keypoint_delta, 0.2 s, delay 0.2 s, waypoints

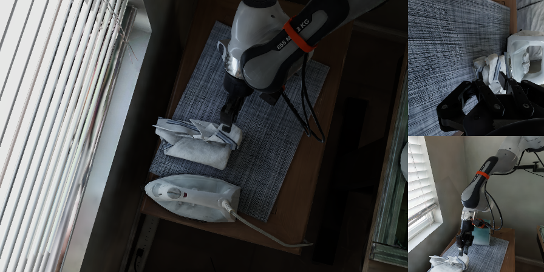R 59 1269 222, -15 79 -60, -39 -60 -70, 37. Camera 1343, 0 99 15, 100 0 0

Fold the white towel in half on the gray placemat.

R502500500486477475514522526
